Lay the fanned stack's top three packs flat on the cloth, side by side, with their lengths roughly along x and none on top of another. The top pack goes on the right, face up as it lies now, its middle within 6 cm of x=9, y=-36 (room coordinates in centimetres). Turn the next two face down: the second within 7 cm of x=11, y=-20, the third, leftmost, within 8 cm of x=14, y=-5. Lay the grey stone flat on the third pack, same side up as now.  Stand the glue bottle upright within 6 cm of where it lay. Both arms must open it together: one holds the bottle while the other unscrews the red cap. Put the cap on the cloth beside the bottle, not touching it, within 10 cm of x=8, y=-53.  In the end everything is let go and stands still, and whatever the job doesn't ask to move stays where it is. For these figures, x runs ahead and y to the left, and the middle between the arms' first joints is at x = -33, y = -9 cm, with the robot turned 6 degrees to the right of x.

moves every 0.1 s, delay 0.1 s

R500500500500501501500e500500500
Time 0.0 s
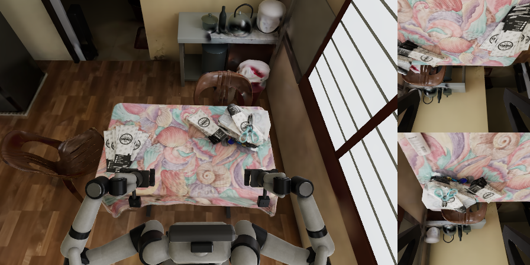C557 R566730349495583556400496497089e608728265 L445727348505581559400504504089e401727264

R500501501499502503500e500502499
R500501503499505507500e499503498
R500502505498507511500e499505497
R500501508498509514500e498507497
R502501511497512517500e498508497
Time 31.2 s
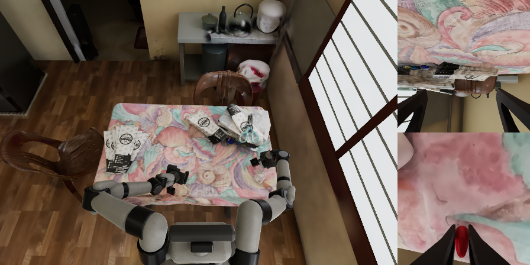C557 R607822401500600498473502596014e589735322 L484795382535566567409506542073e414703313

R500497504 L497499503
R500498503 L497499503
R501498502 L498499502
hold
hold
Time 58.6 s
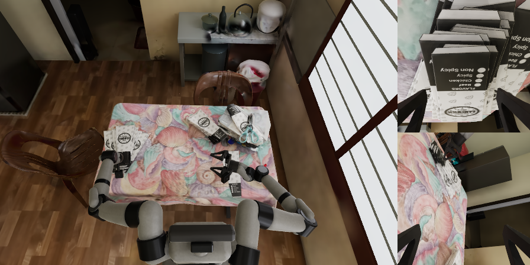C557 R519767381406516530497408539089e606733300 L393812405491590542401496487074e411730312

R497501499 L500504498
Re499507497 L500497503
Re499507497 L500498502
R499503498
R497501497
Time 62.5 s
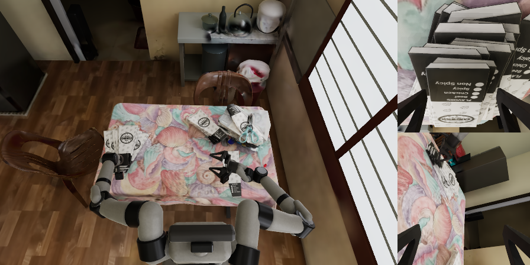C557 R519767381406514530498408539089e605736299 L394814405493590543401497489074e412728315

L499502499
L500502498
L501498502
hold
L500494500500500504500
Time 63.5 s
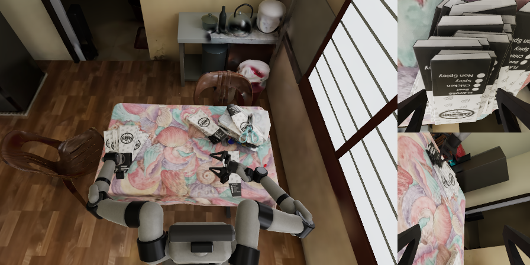C557 R519767381406514530498408539089e605736299 L393813404487589543401491489074e411725313

L499507498
L500507498
L499506498
L499504499
L499503498
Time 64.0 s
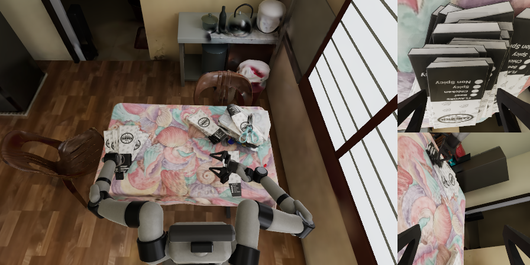C557 R519767381406514530498408539089e605736299 L394814405487590543401490490074e411726314

L499502498
L498502498
L498503498
L499502498
L499502498
hold
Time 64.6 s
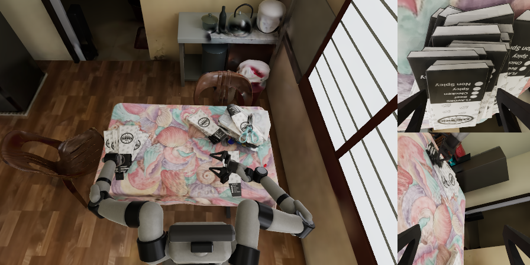C557 R519767381406514530498408539089e605736299 L394815404487590542401490490074e412726314

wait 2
L502499502500504497500
L504499503500508493500
L503500503501505494500
L503500504501501497500
L502499505
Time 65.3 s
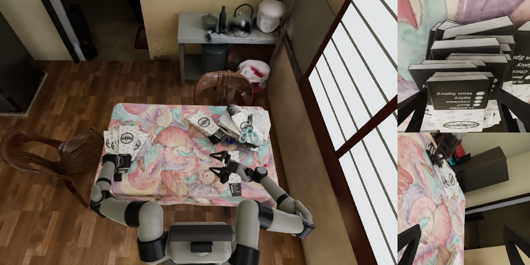C557 R519767381406514530498408539089e605736299 L394816404495590543400496496074e413727315

L502499503e503496504
L500498502
L501496503
L502497502
L502499501
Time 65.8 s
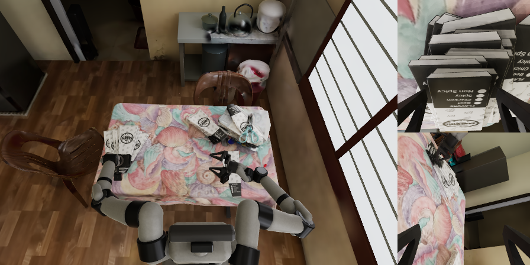C557 R519767381406514530498408539089e605736299 L394816404495590543400496496074e414727316

hold
hold
hold
hold
hold
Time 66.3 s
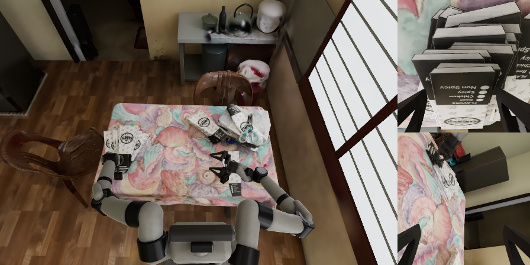C557 R519767381406514530498408539089e605736299 L394816405496590543400497496074e414727317

hold
hold
L501502499
L501503499
L500503499
L500502500
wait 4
L499500500500500501474
L499500500500500501474
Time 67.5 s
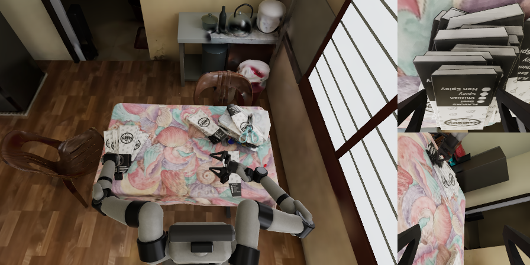C557 R519767381406514530498408539089e605736299 L395816405496590543400497496062e414727317

L499500500500500501486
L499500500500500501488
L499500500500500501488
L500501500500500500488
L501497499
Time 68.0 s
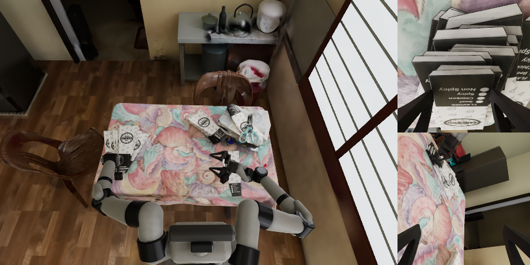C557 R519767381406514530498408539089e605736299 L394816405495590543400497496060e413726316

L500494498
L500494491
L497495482
L496496472
L495501464
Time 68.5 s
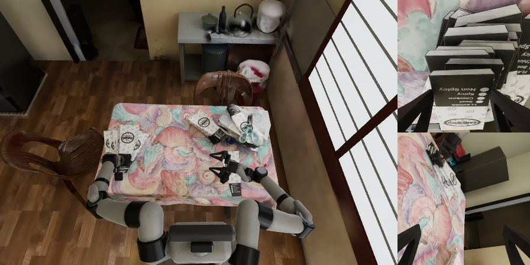C557 R519767381406514530498408539089e605736299 L396812401496589545400497497060e409722311

L494504460
L494502462
L495503472
L495505481
L497506490500499500515
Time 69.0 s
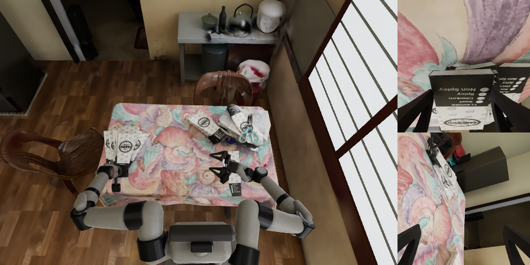C557 R519767381406514530498408539089e605736299 L395814387495590544400496497060e403716301

L501507495500500499515
L500508498500500500513
L500509499
L499507499
L501503499
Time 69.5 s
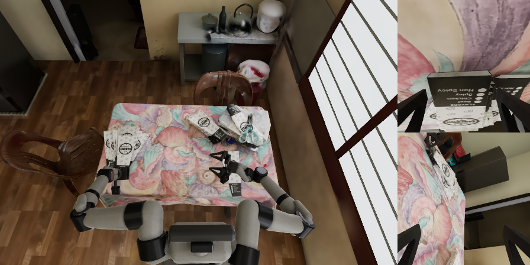C557 R519767381406514530498408539089e605736299 L395817385495590544400496497074e402716300

L500501500500500499474
L500500500500499499474
L500500500499499500485
L500500500499500500488
L500500500500500500488
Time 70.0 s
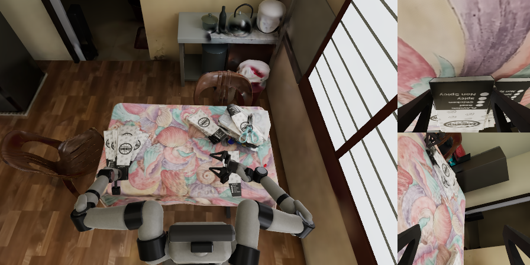C557 R519767381406514530498408539089e605736299 L395817385495590544400496497061e402716300

L500501499500500499488
L500497500
L500494499
L500487500
L500483500
L499478501
L499476500
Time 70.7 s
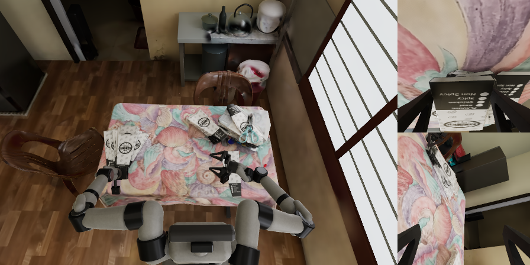C557 R519767381406514530498408539089e605736299 L396812385496590544400497497061e402714299

L499485500
L498493500
hold
hold
hold
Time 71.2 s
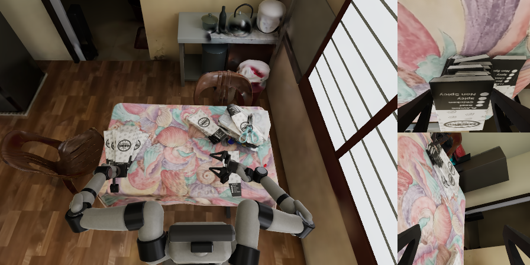C557 R519767381406514530498408539089e605736299 L395808385496590544400497497061e401710298

hold
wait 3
R497501501 L511489500498499495490
R493501502 L522479500497497489490
R492502503 L525470504499498487490
R492502504 L524469504500498487490
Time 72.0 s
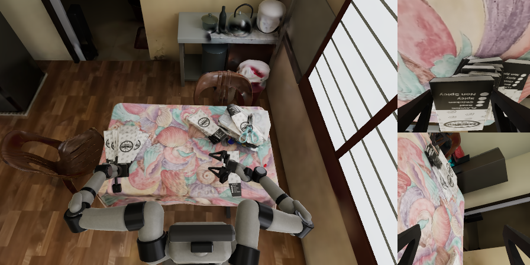C557 R517767381405513530500408539089e604737300 L402803384506591541401509494061e401708298

R492503503500501500500 L525471502498498487490
R492503504 L525472502498498487490
R492503504 L526472503499498486490
R491504503 L526472503499497486490
R492503504 L524474503499498487490
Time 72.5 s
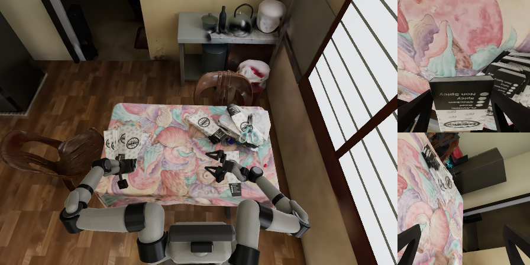C557 R513767382405512530501408539089e602740301 L415791383525589537406532488061e401702297

R492503505 L526474503499498487490
R491503505 L528474502498497485490
R493503504 L524477503499498487490e497500497
R492503504501501499500 L524479502499498487490e497502497
R492503505 L527482499498497486490
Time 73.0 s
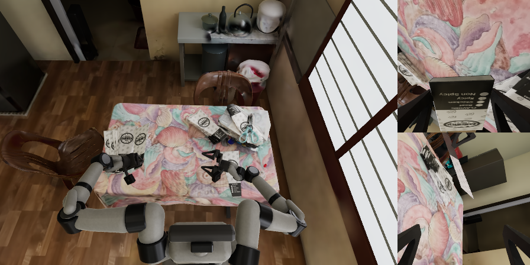C557 R508768383405512530501408538089e600743302 L428777386545581538417553485061e401700296

R492503505 L522490496496498488490
R493504505 L523489499498498488490
R493504505 L525487501498497487490
R491503505500501500500 L530487501497497485490
R490503505 L532487502498497484490
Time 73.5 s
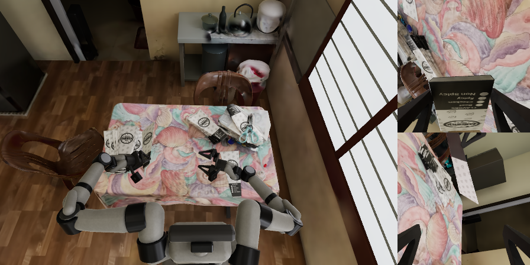C557 R504768384405511531502407538089e597746303 L441773384561571535432570477061e401700296

R490504505 L533488502498497483490
R490504505 L533489501498497483490
R491503506 L533491502498497483490
R490503506 L535494501497497482490e498519502
R490503506 L535497501497496482490e498523502
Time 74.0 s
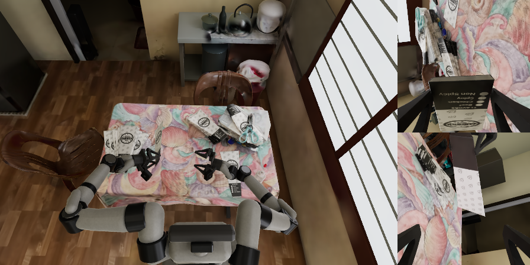C557 R499769386405510531502408538089e594749305 L457767384578552536456585471061e401704297

R490503506 L534500500497496483490
R490503506 L532500500497496483490
R490503506e491509502 L534498502498496482490
R489503506e490510502 L522500501499498488490
R488504506 L509501501499499495490e500513499
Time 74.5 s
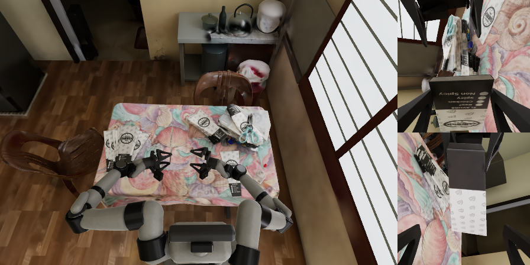C557 R493769388405510530502407538089e590752307 L473767384587531538482592465061e401713298

R485506508 L505499502500499496490e499512498
R483506508 L508500501499498495490
R483504506 L510502500499498494490
R487502506 L509499502500498495490
R491502507 L508498503500499495490
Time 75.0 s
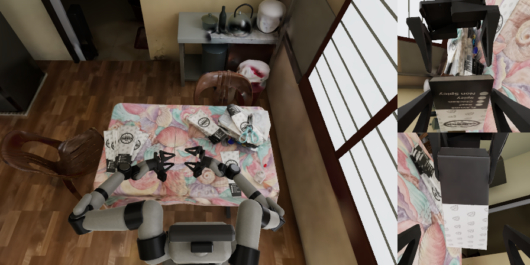C557 R486770390405510531502408538089e584756309 L475767383588527539488592463061e401718298

R492503505 L507498503500499496490
R493503504 L507499503500499496490e500514498
R494503504 L504500502500498496490e500514496
R494503504 L505502501500498497490
R495503504 L505501501500499497490
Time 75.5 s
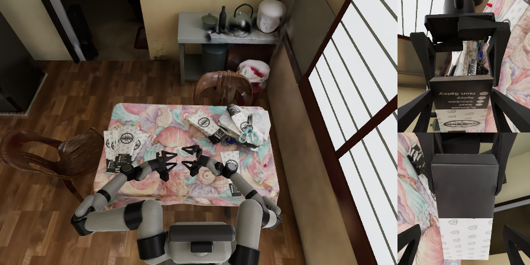C557 R482771392405510531503408538089e581757310 L479768383589522539494592462061e402722298

R495503504 L505499503500499497490
R497503504 L503498503
R498503502 L501499502
R500503502 L499499503e500505498
R500503502 L499499503
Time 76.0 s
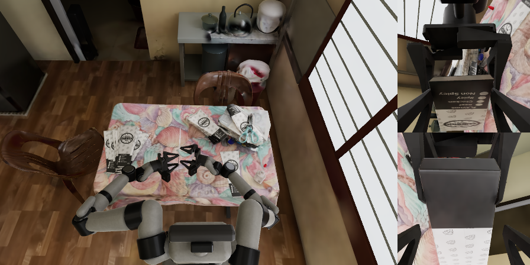C557 R481771392405510531503408538089e580758311 L480767383590520539496592462061e402724298

R500503502 L500500502
R500502501
L500499502
hold
hold
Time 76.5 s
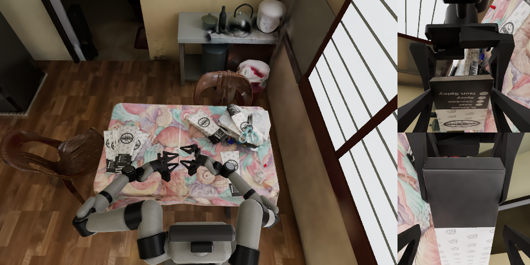C557 R481771393406511531502408538089e580758311 L480767384590520540497592462061e402725298

hold
hold
hold
R498500501500501500493
R496499502500501500493
R494499502
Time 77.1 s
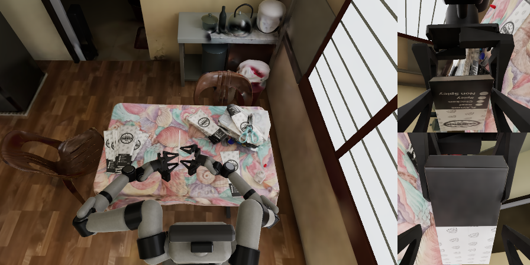C557 R481772393406512532501408538082e580758312 L480767384589520540497592462061e402725298

R494498501
R496497501
hold
R499500501499500500470
R500500501499500500470
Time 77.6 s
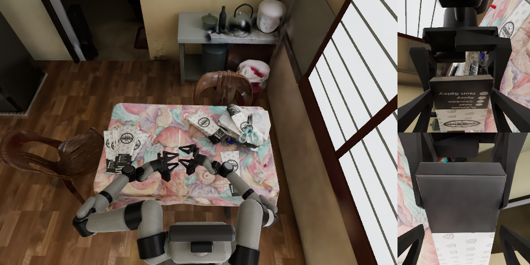C557 R479771393406512532501408538070e579758312 L480767384589520540497592462061e402725298

R500500500500500500483
R500500500500500500483
R500499500500500500483
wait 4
L500500500500500500521
L500500500500500500521
L500500500500500500516
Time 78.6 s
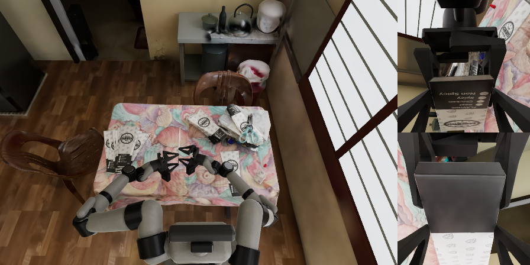C557 R479771394406512532501408538070e579758312 L480767384589520540497592462078e402725298

hold
hold
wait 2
L487498494
L475495489
R506507497501498493490 L465499493501500505494
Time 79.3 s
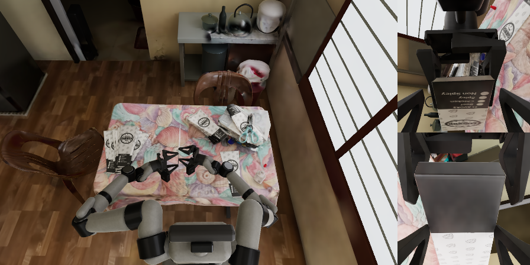C557 R479771394406512532501408538070e580757312 L476766382590519540497593462079e401723297

R513515493503497486490 L465505499502501510494
R519519493504496481490 L464511505504501515500e495494494
R520520493504496480490 L463515508504502519500e496497495
R518519493504496481490 L465518508504502520500
R518518494505497482490 L467522506502502519500
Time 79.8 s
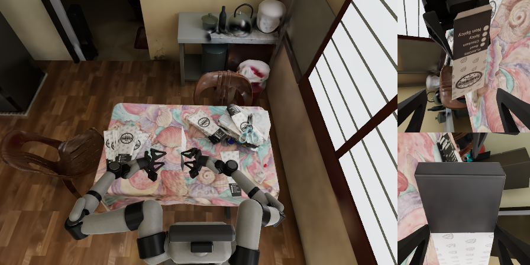C557 R486779390411536527473409532070e586751312 L460770384584537540474591469073e399718294

R518519494504497482490 L466518509504502519500
R518518493504497482490 L466516511504502519500
R518517494504497482490 L468514511504502519500
R518517494504497483490 L468514511505502519500
R518518494504497483490 L468515511505502519500e501510501
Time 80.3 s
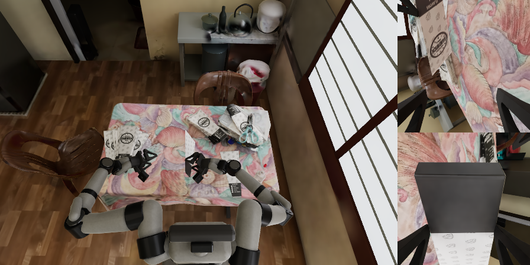C557 R493788386423559525445419523070e591745312 L444778389569560540445580475073e399718295

R518518494504497483490 L468516511504502518500e501513501
R518517494504497483490 L469520509503502517500
R518517495504497483490 L469525505502502518500
R518517495504497483490 L469519509503502518500
R517517495504497483490 L468516511504501518500
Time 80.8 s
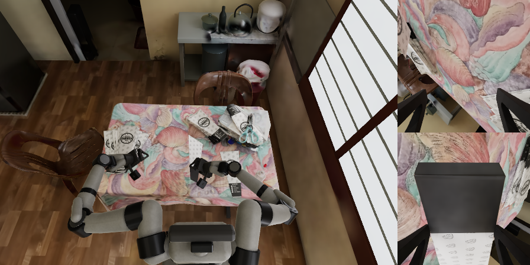C557 R502797383442577526423438514070e594741312 L428786394549576543422560483073e400723297

R517516495504497483490 L469518511504501518500
R517516495504497483490 L469516512505502518500
R517517495504497483490e500502498 L468516512505502517500
R517517495504497484490e500503498 L469514513505502516500e505515504
R515518492503496484490 L469514513505501517500e506515505
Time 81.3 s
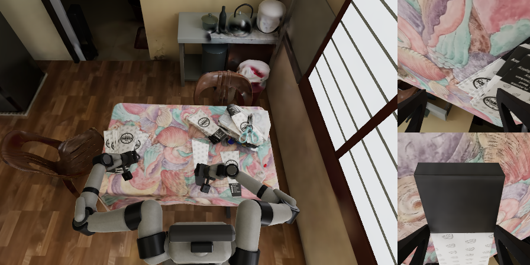C557 R510805381465589530408462506070e594739312 L412795399525585547406533490073e402727299

R515520490502496484490 L471517511504501516500
R515519490503496484490 L472521509503501516500
R516516495504496484490 L472523508503502516500
R515517494503496484490 L479519509503502513500
R514518494503496484490 L481516508503501511500
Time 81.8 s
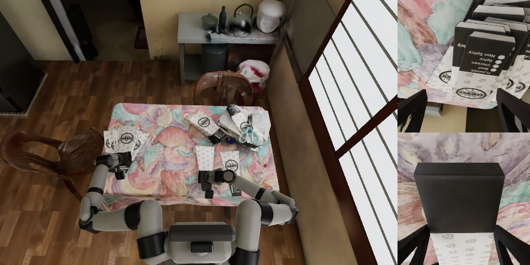C557 R518815376489594533401489499070e593740312 L398804403502585552400506493073e405732301

R509521496503497489490 L489511505502501507500
R505523497501498494490 L494509502501501504500
R501517498 L497506502
R498511496 L498507501e501495504
R496505497500499501515 L500508500e501494505
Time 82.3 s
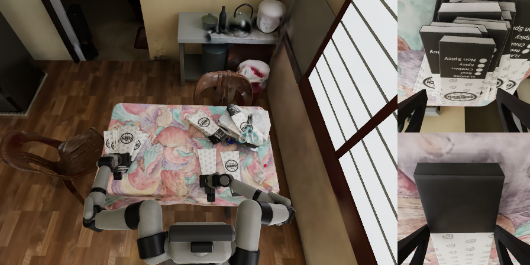C557 R522822376500593536400501497070e591742312 L395808405496584554400499494073e406734303

R497503498500499501515 L498507500
R497496497499499501513 L498505501
R497487497 L500507500
R499481498 L501508499
R504479501 L499507499e501494504
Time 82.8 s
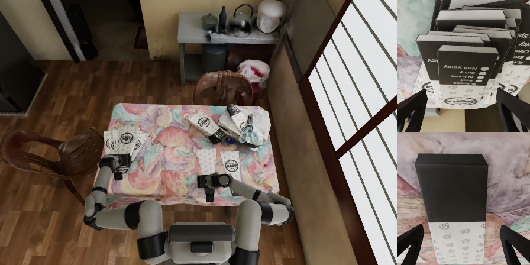C557 R520818375498593536400499496083e592741312 L394811405496584554400500493073e407733305

R506483500 L499505499e500492505
R505486499 L499501500
R503488501 L498498502
R503490501 L498499501
R503492501 L498500500
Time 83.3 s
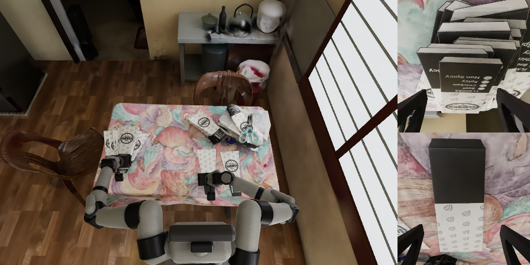C557 R521812375498594535400500495083e594737313 L395813405496584554400499494073e407732306

R503493500 L498500500
R503494501 L498501500e500492504
R502493500 Le500491504
R503493501
R502495501 L499498501
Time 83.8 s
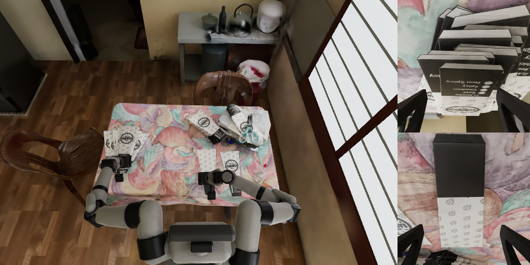C557 R521809375498594535400500495083e595736313 L395814405496584553400499494073e408731307

R502498501
hold
hold
hold
L500503498
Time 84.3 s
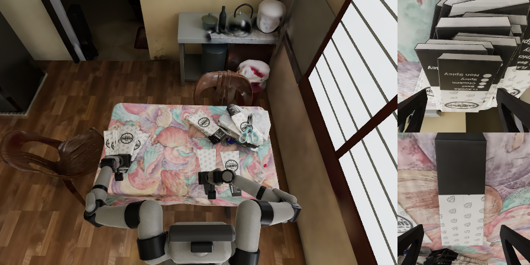C557 R521809375498594535400500495083e595735313 L395813405496584554400499494073e408730307

L500502499
hold
hold
hold
L499503500500503500500
L497505500500505500500
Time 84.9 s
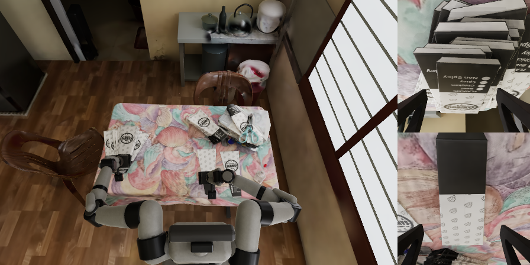C557 R522808375499594535400500495083e595735313 L394813405497584554400500495073e408730307

L495506501500505501500
L499503502
L501502503e504494507
L500504502e504493508
L501503503
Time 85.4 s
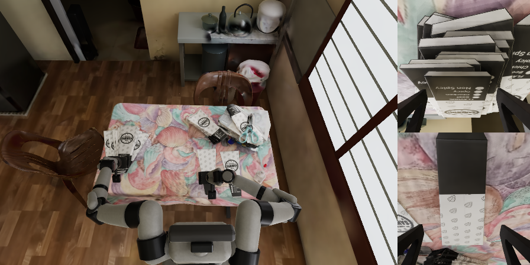C557 R522808375499594535400500495083e595735313 L392817404499585553400499499073e409730309

L502500504
L503501502
hold
hold
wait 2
L501501500
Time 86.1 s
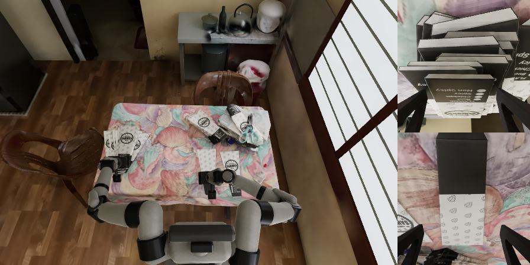C557 R522808375499594535400500495083e595735313 L393817405499584554400500499073e410730311

hold
hold
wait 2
L499500500500500500474
L499500501500500500474
L500501500500500500486
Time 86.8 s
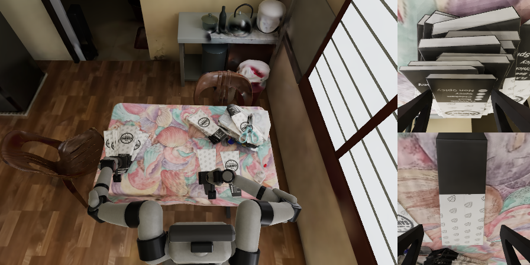C557 R522808375499594535400500495083e595735313 L393817405499584554400499499061e410730311

L501501499500500500488
L500500500500500500488
L500499501500500500488
L499497500
L499494498
L500493490
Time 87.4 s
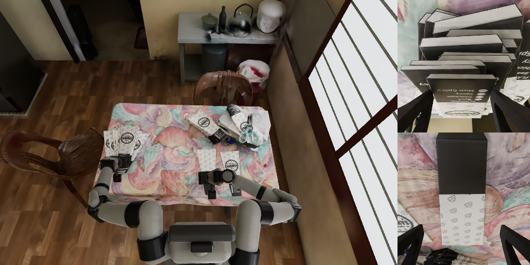C557 R522808375499594535400500495083e595735313 L394816405500584555400500500061e409729309

L499495482
L495499471
L494504462
L494504459
L493502462
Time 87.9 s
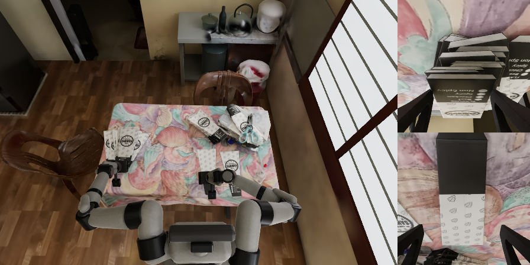C557 R522808375499594535400500495083e595735313 L394814394500584555400500501061e403722301

L494503472
L496507479
L498508489500499500515
L501508494499499500515
L500508498499499500512
